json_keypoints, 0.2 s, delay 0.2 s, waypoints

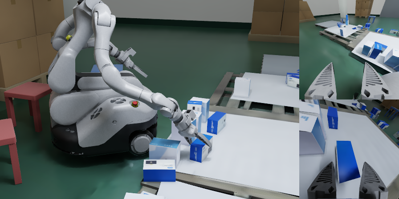R 466 -474 87, 61 13 -78, 50 -83 25, 119. L 337 276 306, 77 2 -63, 1 -100 -2, 119. Base. Camera -251 -1965 948, 26 90 -34, 96 -27 0
{"right": {"points": [392.3, -490.2, 180.9, 430.8, -416.9, 69.7, 500.4, -531.5, 104.7]}, "left": {"points": [244.5, 273.8, 381.8, 338.0, 206.7, 304.6, 336.8, 345.3, 307.2]}, "base": [0.0, 0.0, 0.000]}

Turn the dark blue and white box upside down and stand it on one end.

{"right": {"points": [401.3, -487.4, 166.1, 439.5, -413.7, 54.8, 509.7, -529.1, 90.0]}, "left": {"points": [244.4, 273.8, 382.0, 338.0, 206.8, 304.8, 336.8, 345.3, 307.4]}, "base": [-0.4, 0.0, -0.001]}
